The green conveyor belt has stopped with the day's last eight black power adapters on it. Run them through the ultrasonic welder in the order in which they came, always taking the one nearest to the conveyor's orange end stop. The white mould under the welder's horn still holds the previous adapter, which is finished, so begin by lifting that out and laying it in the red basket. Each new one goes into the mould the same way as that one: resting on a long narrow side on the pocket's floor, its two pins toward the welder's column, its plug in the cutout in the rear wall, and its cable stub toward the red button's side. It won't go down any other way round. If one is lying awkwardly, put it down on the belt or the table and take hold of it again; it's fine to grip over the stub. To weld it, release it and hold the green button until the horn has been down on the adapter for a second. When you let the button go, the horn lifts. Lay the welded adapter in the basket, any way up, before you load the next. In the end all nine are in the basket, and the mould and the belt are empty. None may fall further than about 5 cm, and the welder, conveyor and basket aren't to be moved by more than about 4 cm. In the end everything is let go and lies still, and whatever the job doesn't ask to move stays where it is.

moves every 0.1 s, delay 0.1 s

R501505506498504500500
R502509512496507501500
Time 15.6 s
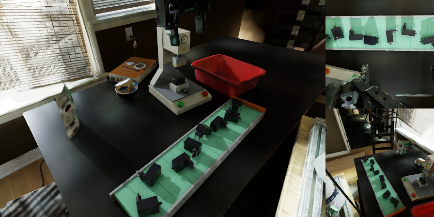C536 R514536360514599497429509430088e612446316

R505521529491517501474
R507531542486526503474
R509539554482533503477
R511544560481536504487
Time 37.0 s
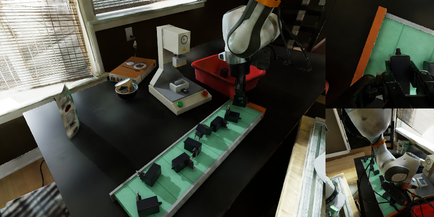C536 R579615410524597490468498405028e594457356

R510512492502476500490
R508513494501485500490
R506513497501491499490
R504511499501495499490
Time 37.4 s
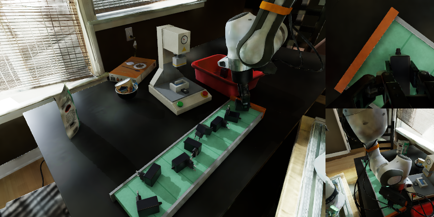C536 R580619408524597495485499401028e594458357

R503508500501496499490
R502504501502497499490
R502501501502497498490
R502501501502497498490
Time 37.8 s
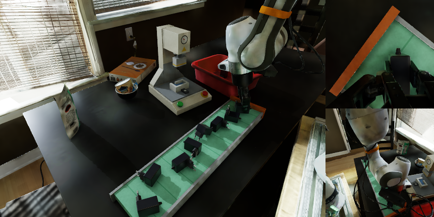C536 R581620408524597495487498401028e593459358

R502501501502498499490
R502501501
R502501500
R502501500
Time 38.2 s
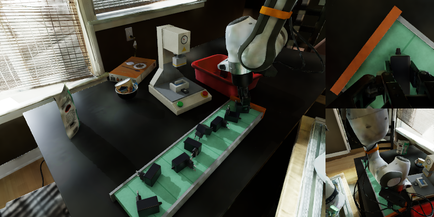C536 R581620408525597496488499401028e593459358

R502501499
R502501499
R501501498
R501501498
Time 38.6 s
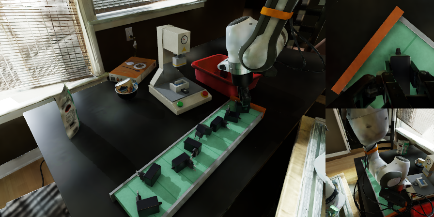C536 R581620409525597497489500401028e593459358

R501501498
R501501498
R501500499499500500520
R501500500499500500520
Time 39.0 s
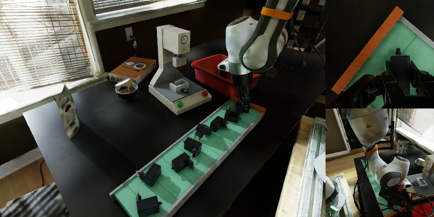C536 R581620409525597497489500401032e592459358

R501500500499500500520
R500499500499500501512
R498492502
R496486502
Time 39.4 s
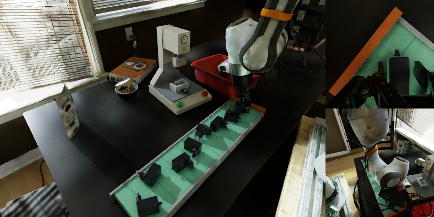C536 R581621408525597497489500401047e593459358

R493471503500501501500
R490457503500502501500
R491452501498512501505
R494453498496521502505
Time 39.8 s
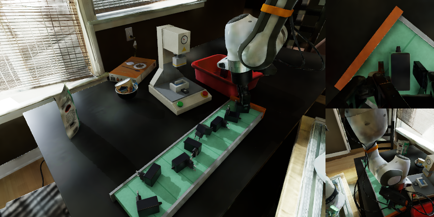C536 R579614410525597496482500402050e595456354

R499462496494531503500
R503471495493537503500
R504478495492542503500
R503482495491544503500
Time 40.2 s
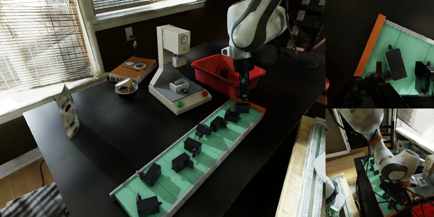C536 R581607409518597483448495415052e599454350

R501484495491545503500
R500485496490545503500
R500487496490545503500
R499488497489545504500
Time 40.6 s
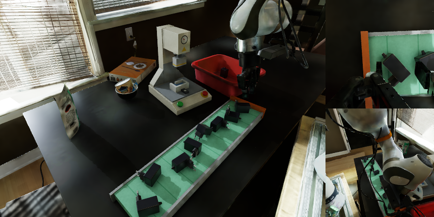C536 R583605408507596471419488442052e601454351

R499490498489545504500
R498492498488544504500
R497493499488544504500
R496494499487544505500
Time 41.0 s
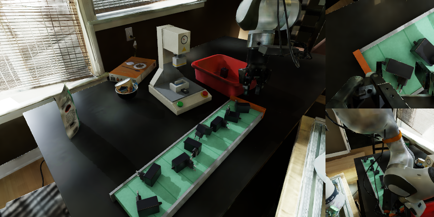C536 R585604407487592463402483491052e604454353

R496495499487544506500
R496495500487544506500
R496496500486544507500
R495496500486544507500
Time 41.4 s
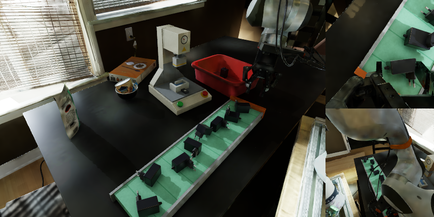C536 R587604408469588463407481531052e606455355

R495497499486544508500
R495498499486544509500
R495498498486544510500
R496499499486544510500
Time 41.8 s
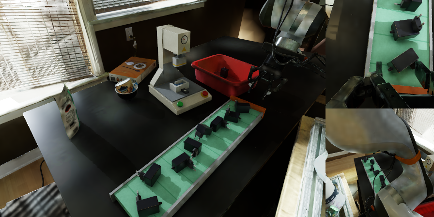C536 R588606407447581473436483575052e609456358

R496499500487543511500
R495500501487543512500
R495501502487542513500
R496502503488541513500
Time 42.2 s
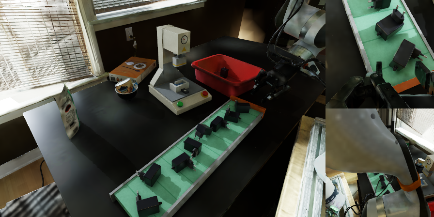C536 R590609407434574487470490595052e612457360

R496502504490536512500
R495501505492531512500
R494498506494523510500
R493496507496517508500
